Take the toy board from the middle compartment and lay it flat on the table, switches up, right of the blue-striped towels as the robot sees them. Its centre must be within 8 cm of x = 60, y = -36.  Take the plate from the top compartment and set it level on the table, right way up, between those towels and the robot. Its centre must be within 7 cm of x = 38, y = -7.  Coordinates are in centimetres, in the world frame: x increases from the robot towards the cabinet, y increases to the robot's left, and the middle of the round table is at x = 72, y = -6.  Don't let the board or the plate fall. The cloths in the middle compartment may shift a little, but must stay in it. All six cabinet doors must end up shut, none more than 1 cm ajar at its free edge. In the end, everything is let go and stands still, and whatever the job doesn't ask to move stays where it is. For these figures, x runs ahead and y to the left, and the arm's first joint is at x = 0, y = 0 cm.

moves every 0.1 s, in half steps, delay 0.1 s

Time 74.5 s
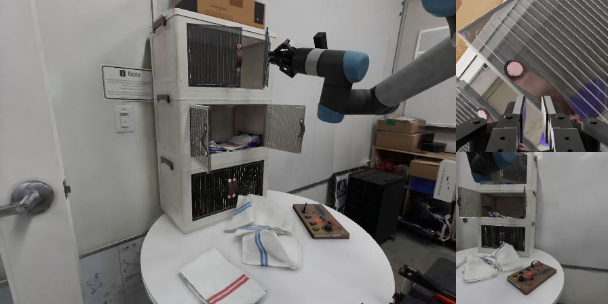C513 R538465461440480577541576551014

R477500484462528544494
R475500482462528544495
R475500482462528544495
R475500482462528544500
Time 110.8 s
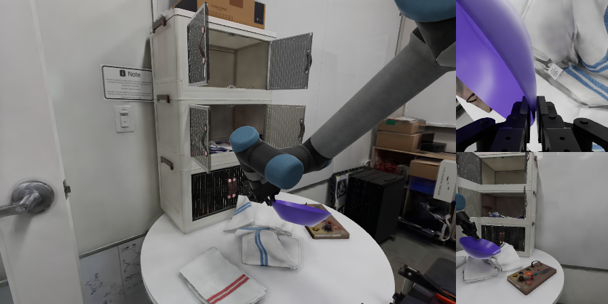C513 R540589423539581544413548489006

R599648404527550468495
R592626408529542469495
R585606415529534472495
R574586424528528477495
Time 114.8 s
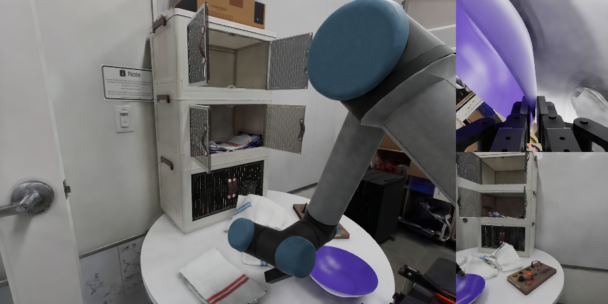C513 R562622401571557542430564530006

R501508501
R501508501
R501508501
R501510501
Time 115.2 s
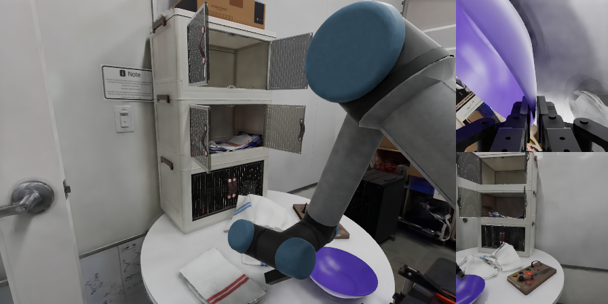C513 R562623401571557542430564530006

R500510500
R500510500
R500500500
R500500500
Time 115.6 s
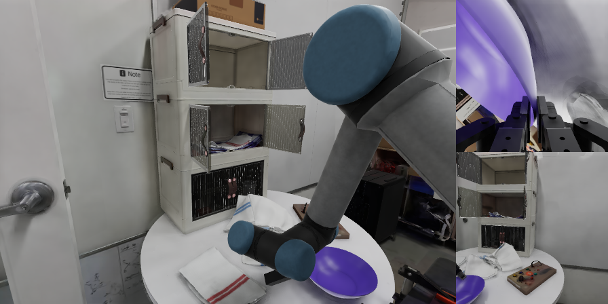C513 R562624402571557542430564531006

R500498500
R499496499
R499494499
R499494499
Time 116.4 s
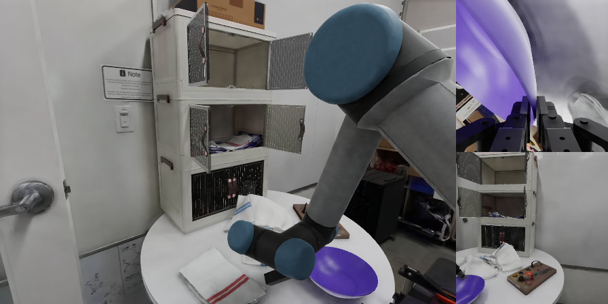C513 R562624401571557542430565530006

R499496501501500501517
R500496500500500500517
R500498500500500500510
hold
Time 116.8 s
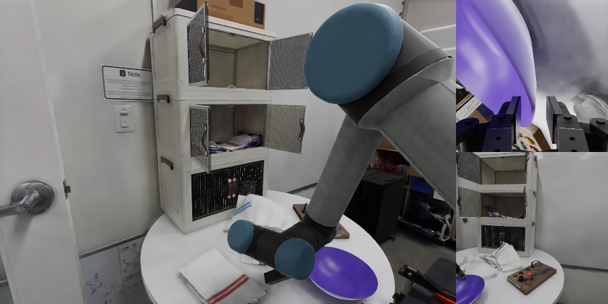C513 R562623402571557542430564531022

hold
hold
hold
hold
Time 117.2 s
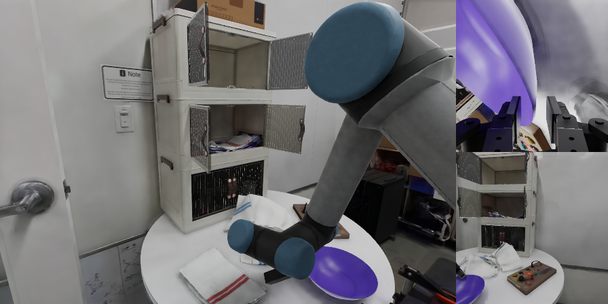C513 R562623402571557542430564531022

hold
hold
R480484486
R460468476
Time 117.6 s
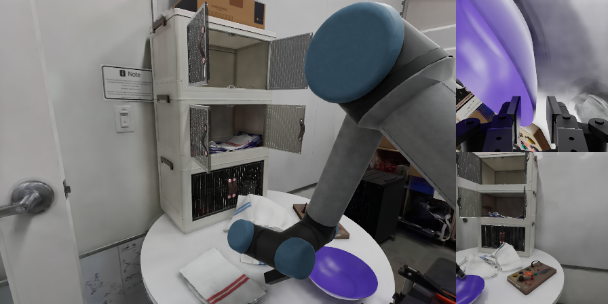C513 R562623402571557542430564531022

R445440468
R438416466
R443384471
R450358475501498499500
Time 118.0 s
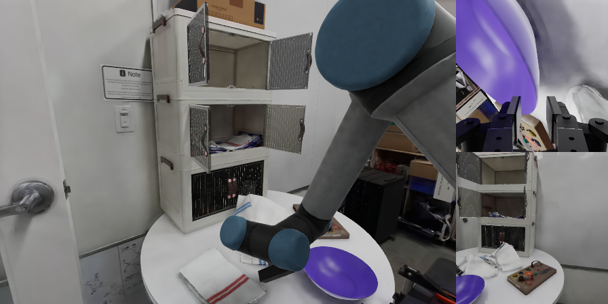C513 R557617398571557542430565530022

R449350482501488496500
R443350488501480490500
R430364492502468483510
R419376495505458477510
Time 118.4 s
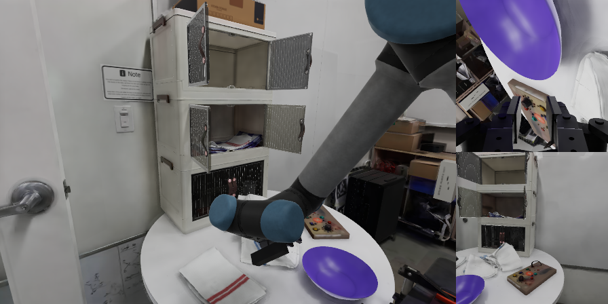C513 R551600396570555544430566528022

R412388497505450474515
R407394497505446472515
R404398497505444469514
R401398497505442469511
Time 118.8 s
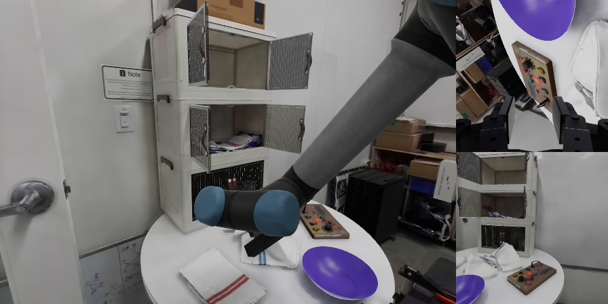C513 R541587395566548558433573515033

R401398497505442469513
R401398497505442469511
R401400497505442469513
R402400496506442467511
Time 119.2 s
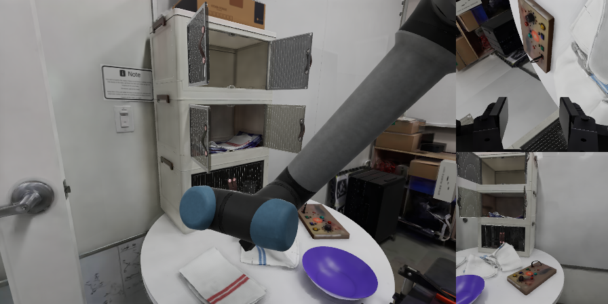C513 R529575395555539574441581501044

R404402494506442467513
R405404493506442467511
R404404492506442467512
R404404492506442467511
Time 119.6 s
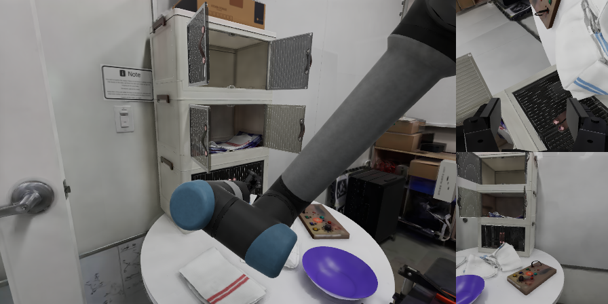C513 R517563395539531586454588489055

R402404493506444467512
R402404493506442467511
R402406493506442467513
R401406494505442469511
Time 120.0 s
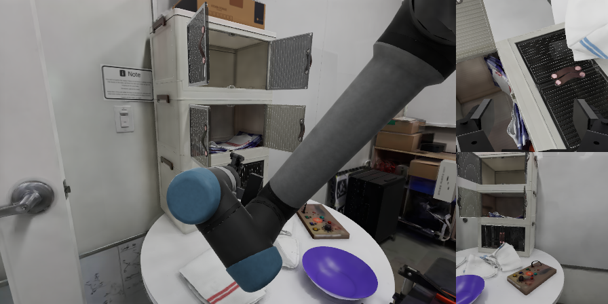C513 R505551394521525594470594482065

R399406493505442469513
R399404493506442470511
R402396499508444471512
R405388501511446474510
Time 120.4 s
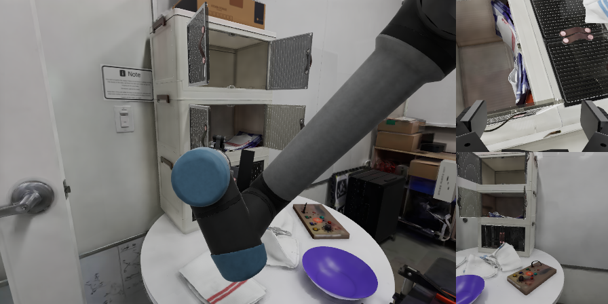C513 R493541393501523597488597478076

R416372514515450481507
R424360525519452488505
R436342539525456496500
R443330548528460502500
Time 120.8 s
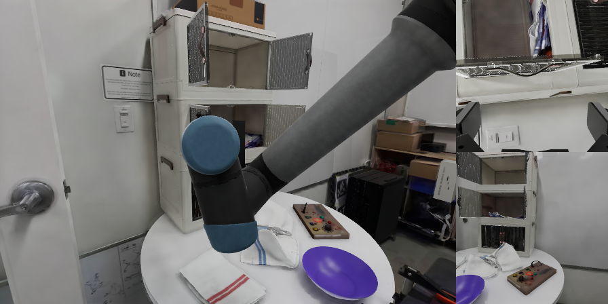C513 R483527394482519596501598481085

R462364541524472504500
R465360544526472505500
R467354546526472508500
R473384538521478506500
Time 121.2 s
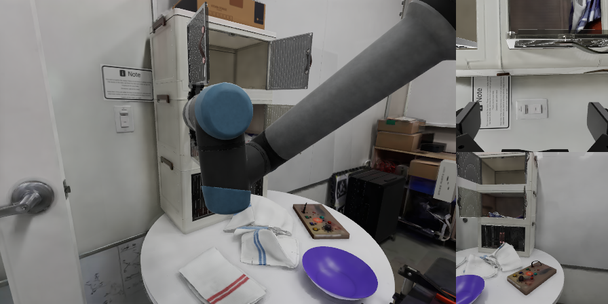C513 R477510399468509594502600492085

R482414527514484505500
R491446516510492504500
R496470510506496503500
R500482506
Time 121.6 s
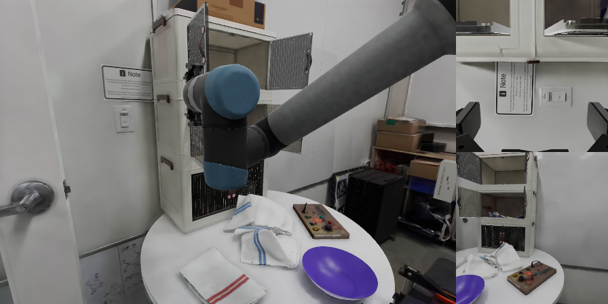C513 R474499403460502592501600498085

R500488503
R501492501
R501496501
hold
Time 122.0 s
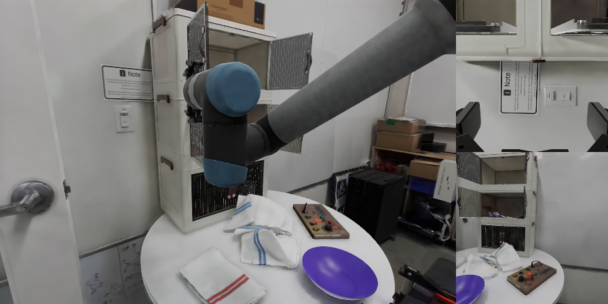C513 R474497403460500592500600500085

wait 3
R500502511
R499504524
R500504535
R498506542
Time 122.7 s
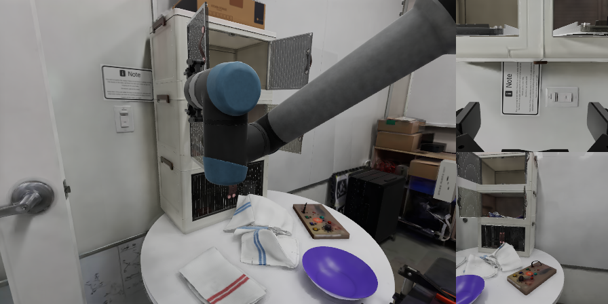C513 R474496405460500592499600500085

R497508547
R497510550
R496510551
R496512548
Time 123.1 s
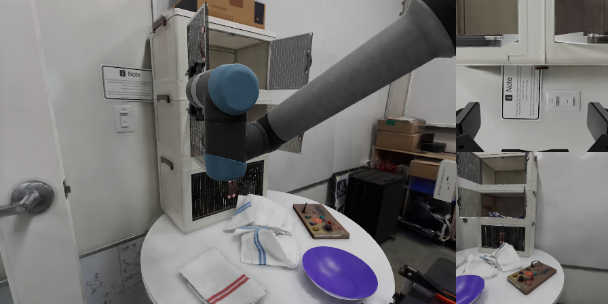C513 R474496410460500592499600500085

R506510544
R514510541
R524510539
R528510537
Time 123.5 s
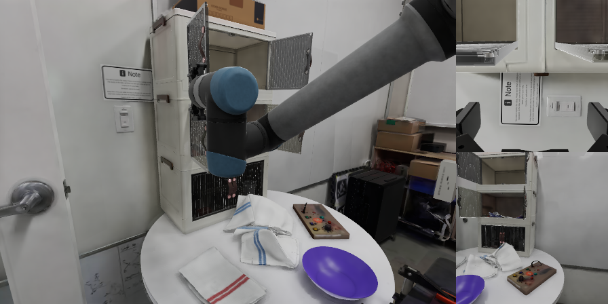C513 R475497415460500592499600500085

R532508536
R535506533
R535506533
R533506529
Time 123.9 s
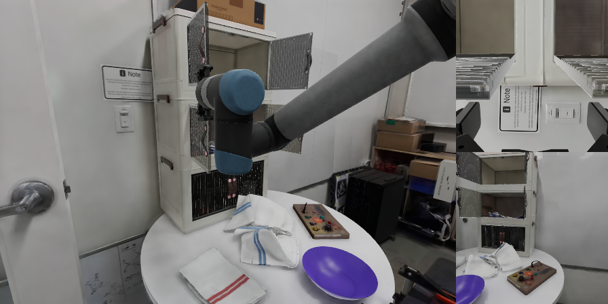C513 R479497420460500592500600500085

R532504530499498499500
R532504533
R531504534499496499500
R532504536
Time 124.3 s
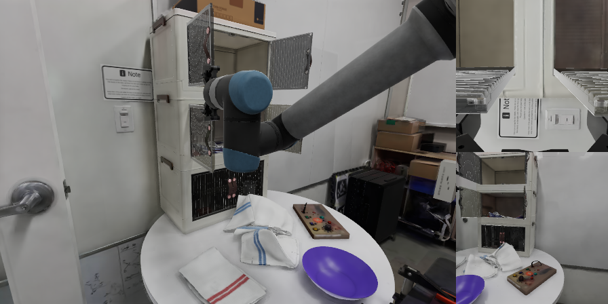C513 R483497423460500591500600500085

R531504537
R531504537
R531504537500496500500
R529504533
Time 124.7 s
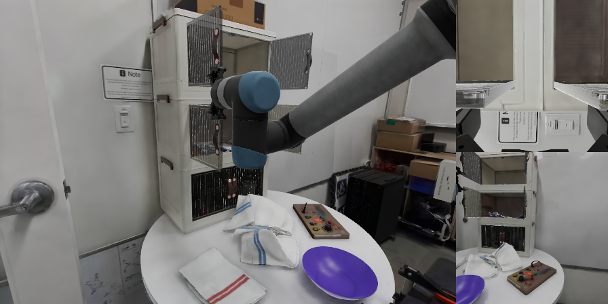C513 R486497428458500591500600500085

R525504535
R521504539
R518504542500496500500
R515504545
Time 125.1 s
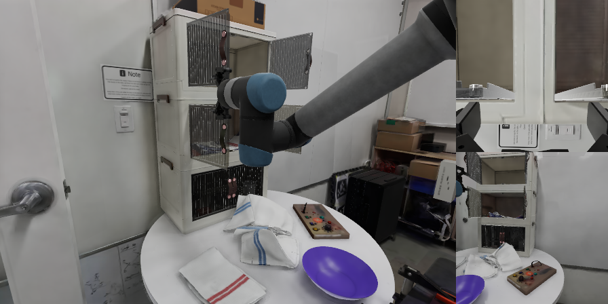C513 R490497432457500590500600500085

R514506546
R513506548499496499500
R513508548
R513508548499494499500
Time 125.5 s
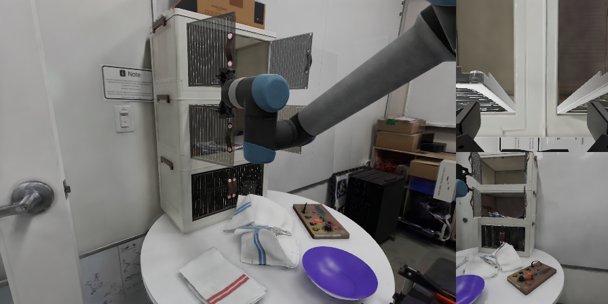C513 R492497437456500590499600500085

R511508549
R511508549
R510508551499494499500
R510508551
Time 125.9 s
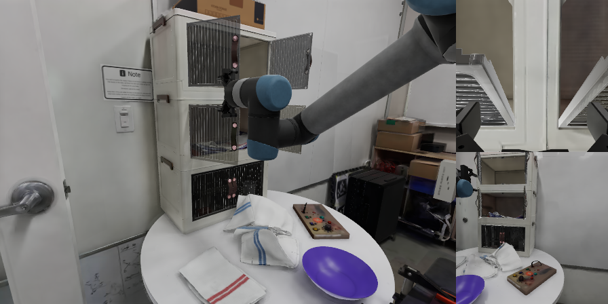C513 R493497443454500589500600500085

R510510551
R510510551499496499500
R510510551
R509510549499496499500
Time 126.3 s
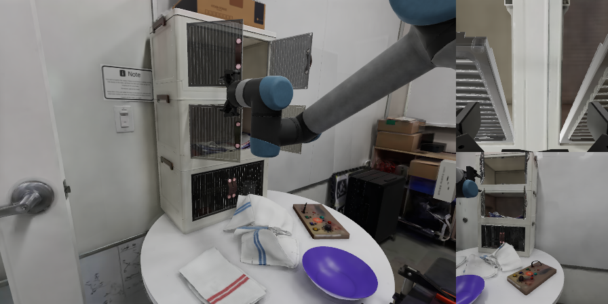C513 R495497449453500588500600500085

R506508549499494499500
R503508549500494500500
R502508551500494500500
R499508551500494500500
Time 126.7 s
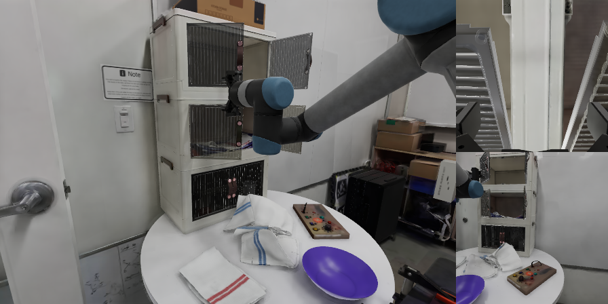C513 R496497454451500587500600500085

R497510552499494499500
R497510552499492499500
R497510550499492499500
R497510547499494499500
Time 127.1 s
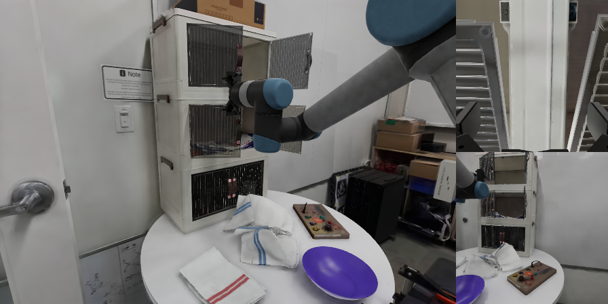C513 R496497460449500586500600500085

R497510538
R497510535499496499500
R495510534
R495510531497496500500
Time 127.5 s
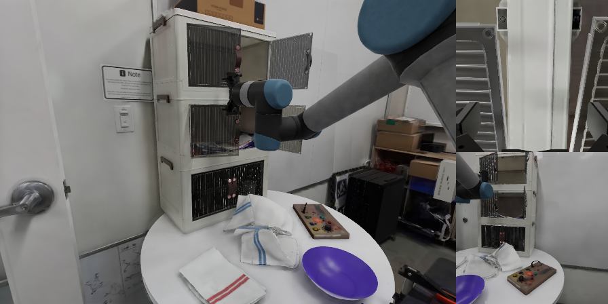C513 R496497465447500585500600500085

R495510531
R495510528497496500500
R495510528
R495510526499496499500
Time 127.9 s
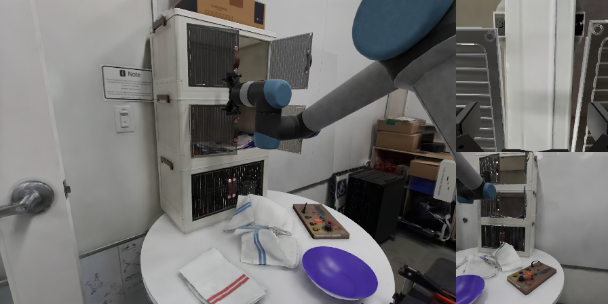C513 R495497468446500584500600500085

R495510523
R495510520
R496510519500496500500
R498510517
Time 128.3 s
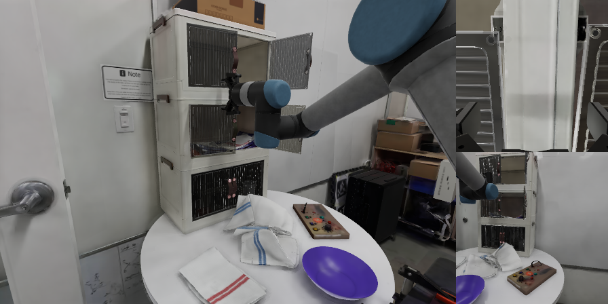C513 R495497471445500583500600500085

R496510516
R499510516
R499510516
R499510516
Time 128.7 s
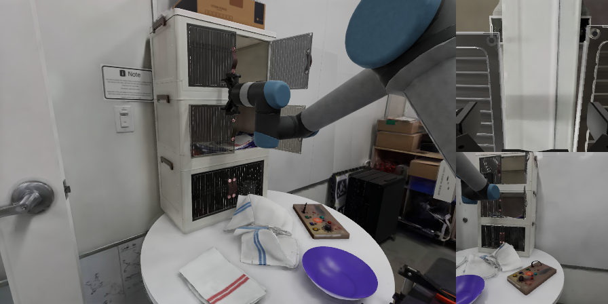C513 R494497472443499582500600501085

R499510513
R499510513
R498510511497498500500
R498510511
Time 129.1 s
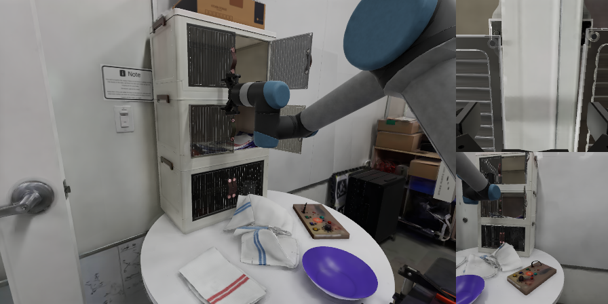C513 R494497473443499582500600501085

R496510510
R496510510
R493510510
R493510510499498499500
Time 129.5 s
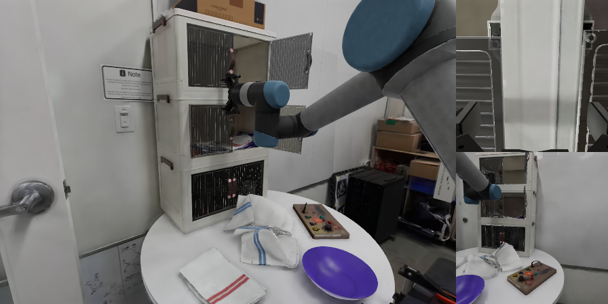C513 R494497474443499582499600500085

R493510510
R495510509
R496510507
R497510506
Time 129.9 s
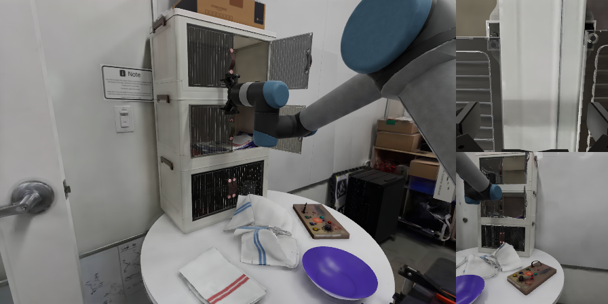C513 R493497475442500582500600500085

R499508504
R500508503
R500508503
R499508501
R499508501
R514508502
R551504501
R606500498499498499500
R668494488
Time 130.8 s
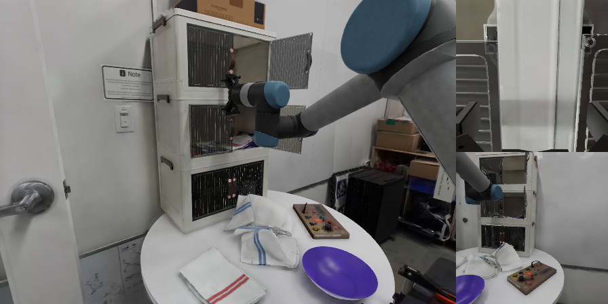C513 R494497476442500581500600500085

R723490465500494500500
R761490438
R709494441
R714498416
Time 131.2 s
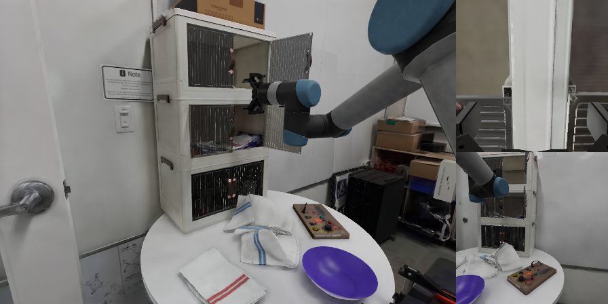C513 R519496473441500581500600500085

R709502392500496500500
R707508368500494500500
R691512356
R657514359
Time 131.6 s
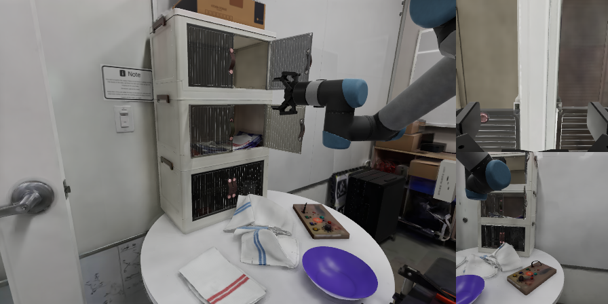C513 R545496462439500579500600500085

R614514385
R570510420
R538508451
R519504474
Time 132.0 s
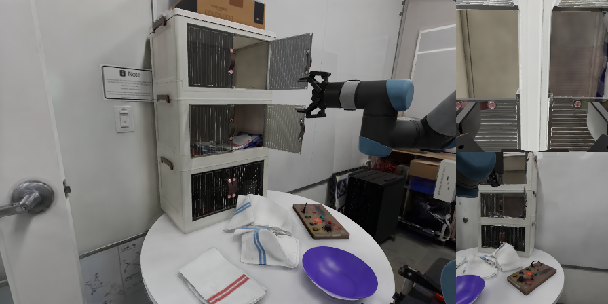C513 R561497448438500579500600500085

R508502486
R504502493
R501502496
hold
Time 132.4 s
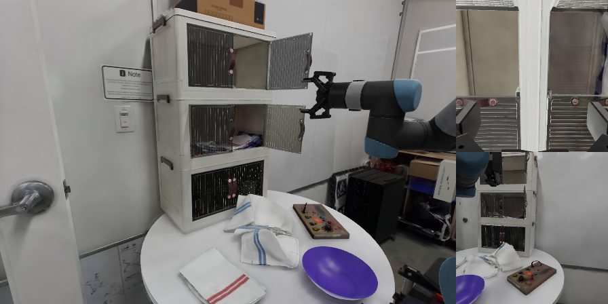C513 R562497446438500579500600500085

hold
hold
R503498511500498500500
R517494543500496500500
R538492588500492500500
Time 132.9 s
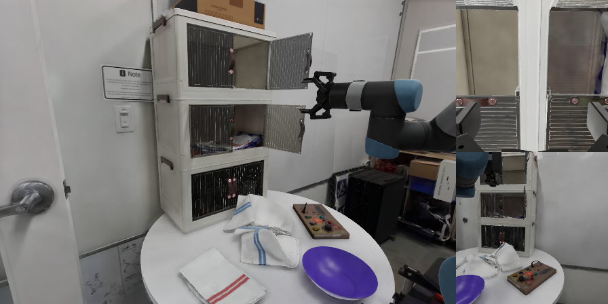C513 R563498446438500578500600500085

R565490635500488500500
R593492673500484500500
R619496692500480500500
R637502695500480500500
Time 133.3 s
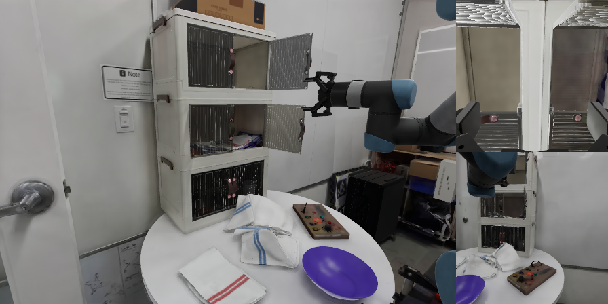C513 R569496459434500576500600500085

R644508680499480501500
R636512650499482501500
R609512611499486501500
R574512573500490500500
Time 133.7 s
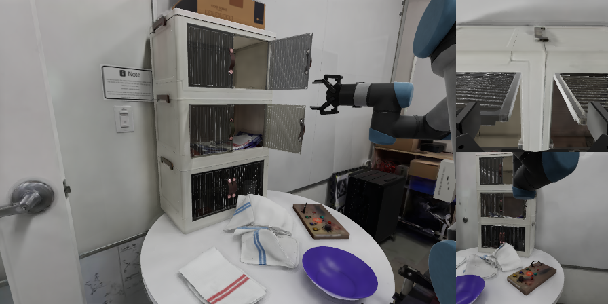C513 R585496481428500570500600500085

R545508543
R525506523
R512506514
R506504508
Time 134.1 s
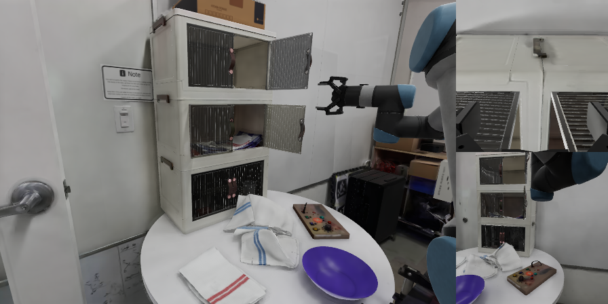C513 R592497487426500567500600501085

R503504506
R502504504
R502502504
hold
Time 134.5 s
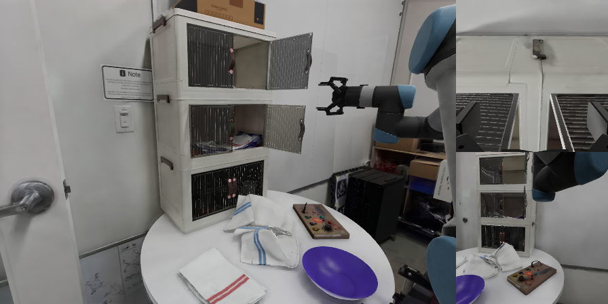C513 R593497488426500567500600501085

hold
hold
R487500502
R478500506
R466500509
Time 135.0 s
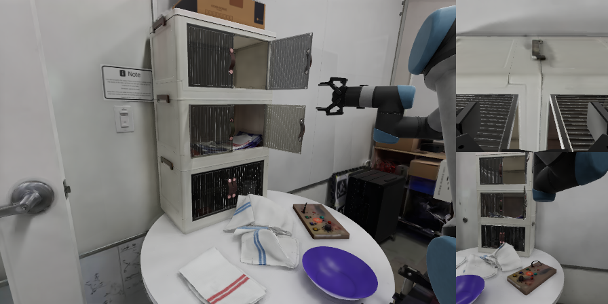C513 R593498488426500567500600500085

R458500513
R454500514
R451500517
R450500516
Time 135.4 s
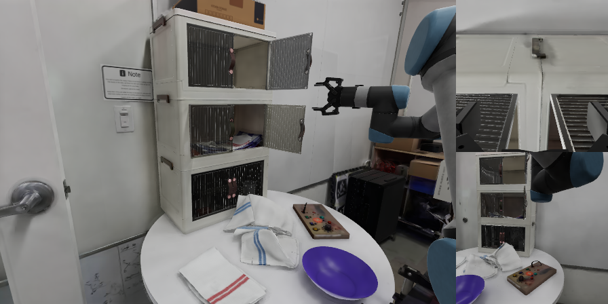C513 R588498490426500567500600500085

R452500516
R453498506
R455498496
R454498487500502500500
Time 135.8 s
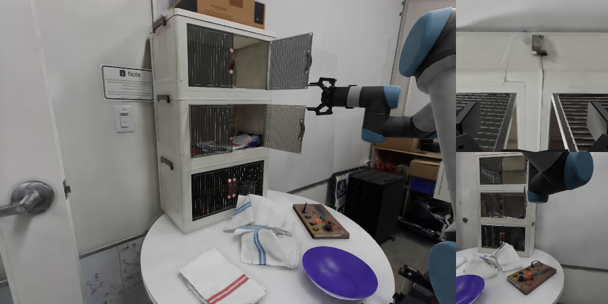C513 R583498492426500567500600500085

R453500480
R451498476
R451496473
R452496472
